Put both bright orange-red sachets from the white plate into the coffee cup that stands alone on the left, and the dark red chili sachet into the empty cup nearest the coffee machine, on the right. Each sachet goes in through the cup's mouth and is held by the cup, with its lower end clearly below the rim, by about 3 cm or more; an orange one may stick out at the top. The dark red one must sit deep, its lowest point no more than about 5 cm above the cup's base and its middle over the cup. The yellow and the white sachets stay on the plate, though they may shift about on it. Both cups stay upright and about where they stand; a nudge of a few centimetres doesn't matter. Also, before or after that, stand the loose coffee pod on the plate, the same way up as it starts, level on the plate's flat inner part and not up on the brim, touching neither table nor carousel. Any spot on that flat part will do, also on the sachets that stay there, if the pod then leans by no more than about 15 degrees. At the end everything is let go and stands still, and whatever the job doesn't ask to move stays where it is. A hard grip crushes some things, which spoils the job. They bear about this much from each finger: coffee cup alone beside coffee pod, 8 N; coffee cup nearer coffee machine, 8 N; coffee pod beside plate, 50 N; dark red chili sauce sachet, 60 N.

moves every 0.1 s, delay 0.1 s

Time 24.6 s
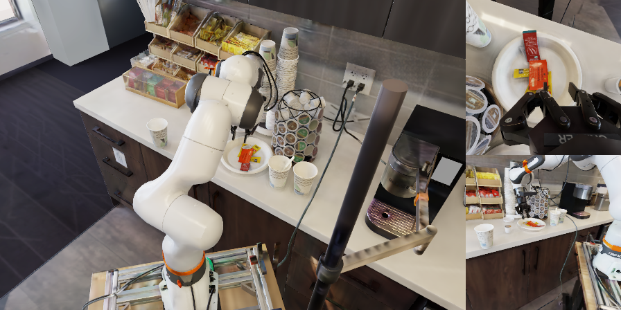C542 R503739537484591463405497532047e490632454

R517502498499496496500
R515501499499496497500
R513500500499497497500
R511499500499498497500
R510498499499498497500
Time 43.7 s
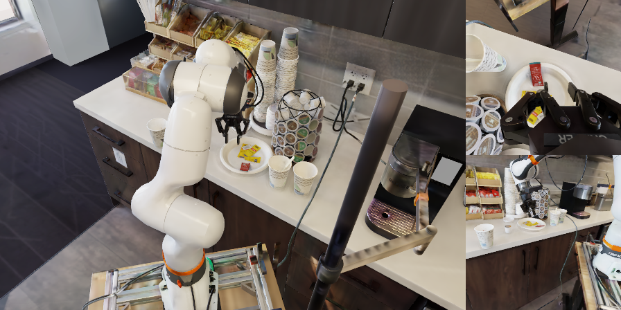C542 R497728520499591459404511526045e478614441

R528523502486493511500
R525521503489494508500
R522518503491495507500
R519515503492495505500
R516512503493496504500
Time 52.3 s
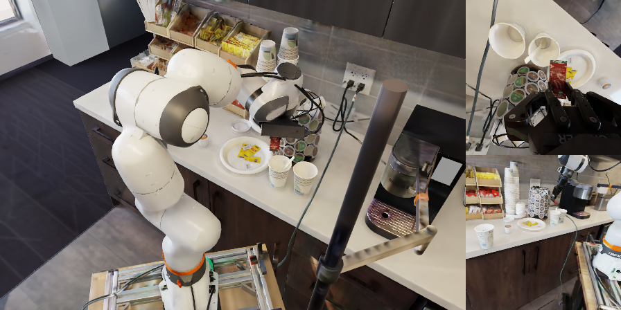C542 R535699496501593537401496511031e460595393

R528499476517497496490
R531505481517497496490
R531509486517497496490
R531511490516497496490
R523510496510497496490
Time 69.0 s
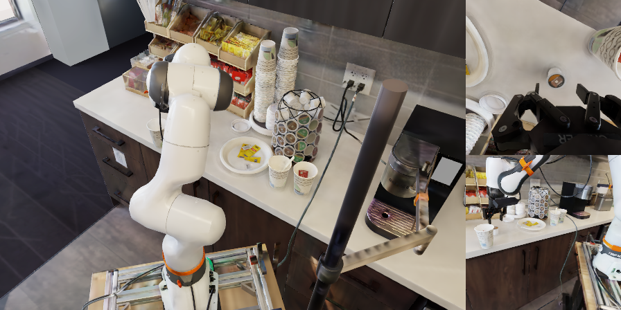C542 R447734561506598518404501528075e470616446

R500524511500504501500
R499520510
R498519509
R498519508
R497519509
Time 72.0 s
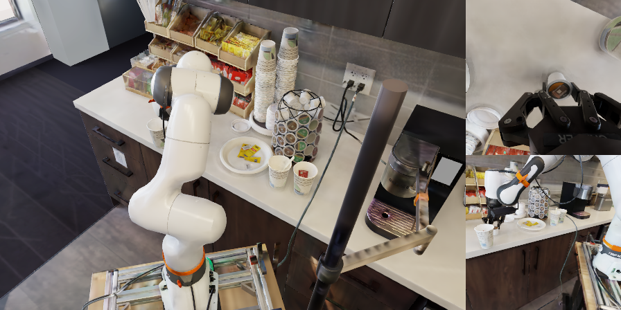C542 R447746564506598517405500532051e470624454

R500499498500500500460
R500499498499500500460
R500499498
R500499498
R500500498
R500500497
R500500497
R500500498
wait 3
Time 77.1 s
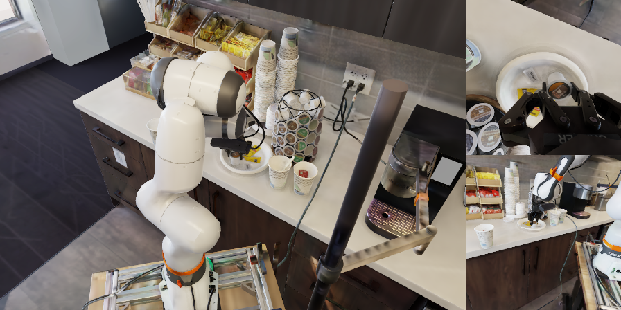C542 R499744519505599514405500532050e477604425

R501504512
R501503510
R501502507
R501500505
R501499502
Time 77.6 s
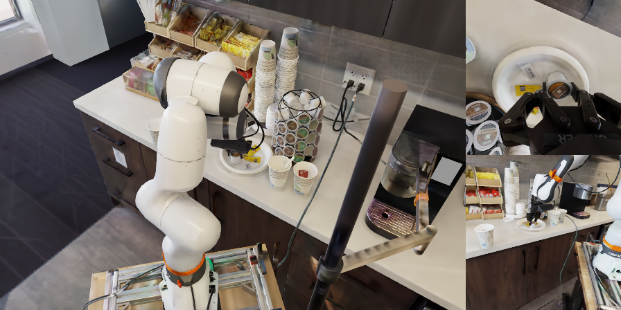C542 R499745522506598517405500532050e478605427

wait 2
R500499498
R500499498
R500499498
R500499498
R500499498
R500499498
R500499498
R500499498500500500526
R500499498500500500526
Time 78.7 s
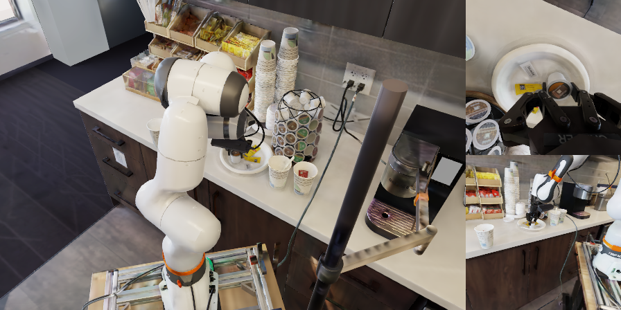C542 R499745523506598517405500532050e478605427

R500499498500500500526
R500499498500500500519
R500499498500500500509
R500499498
R500499498
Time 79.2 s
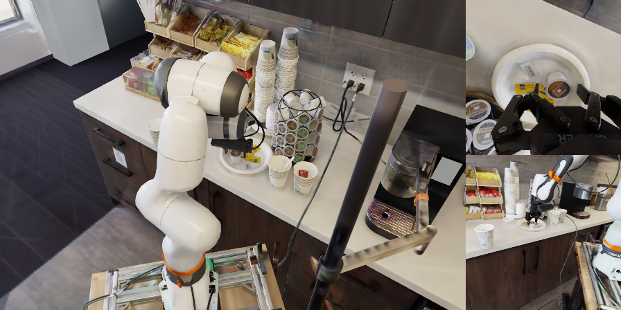C542 R499745523506598517405500532076e478605427

R500499498
R500499498
R500499498
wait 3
R500480499
R499459500
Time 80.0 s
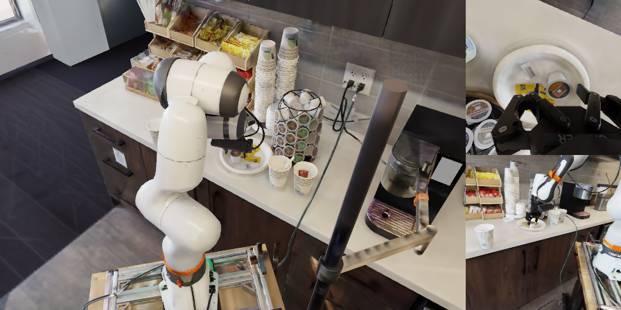C542 R499744522506598517405500532076e477604426

R499440499
R497429498
R497425497
R496426497
R497449499
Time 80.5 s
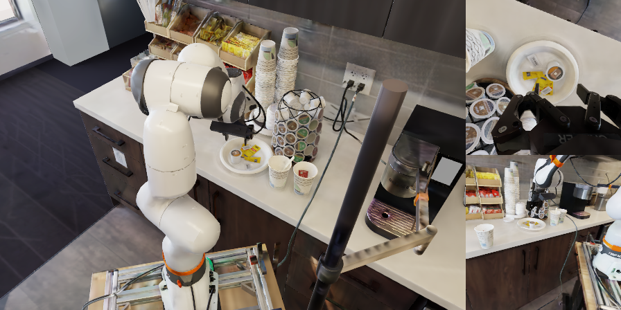C542 R500723522506598518406500534076e468599415

R497471501
R497490503
R497501504499498502500
R497503505499498502500
R498503506
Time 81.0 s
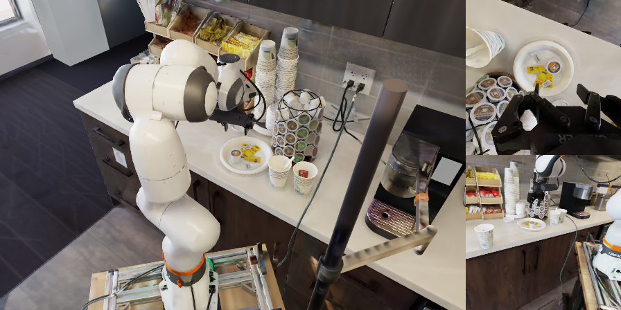C542 R499713520507598518406501533076e461597408

R499502506
R500501506
R501500505
R501499503
hold
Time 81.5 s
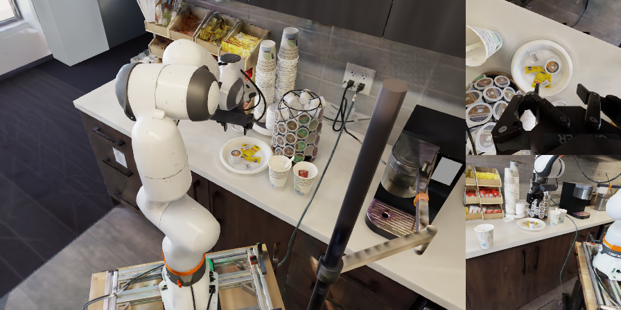C542 R499714521506598517405500532076e462597409

hold
hold
hold
hold
hold
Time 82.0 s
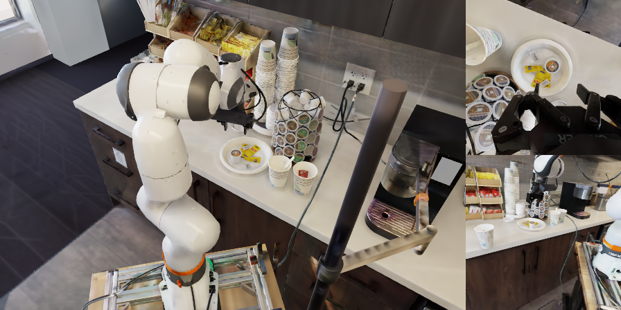C542 R499713522506598517405500532076e462597410

hold
hold
hold
hold
hold
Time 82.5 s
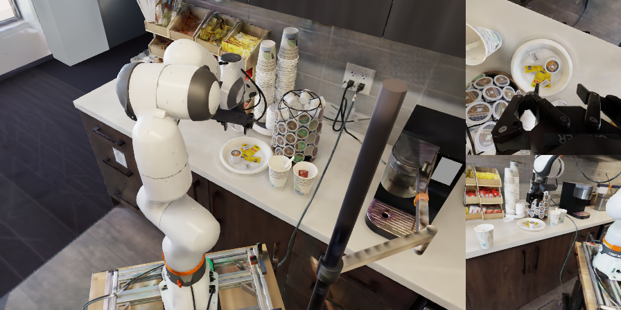C542 R499713522506598517405500532076e462597410

hold
hold
hold
hold
hold
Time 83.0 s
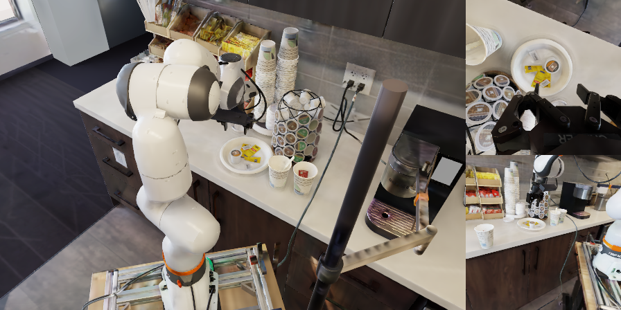C542 R499713522506598517405500532076e462597410

done
